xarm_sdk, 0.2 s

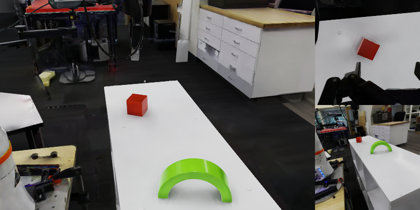R 352 235 188, -10 13 -99, 7 99 13, 89. Camera 282 -507 401, 16 88 -45, 98 -19 0
arm.set_servo_cartesian([351.6, 234.9, 187.9, 172.7, -6.4, 176.9])
arm.set_gripper_position(847)

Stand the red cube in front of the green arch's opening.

arm.set_servo_cartesian([351.2, 225.8, 153.6, 176.4, -3.2, 166.2])
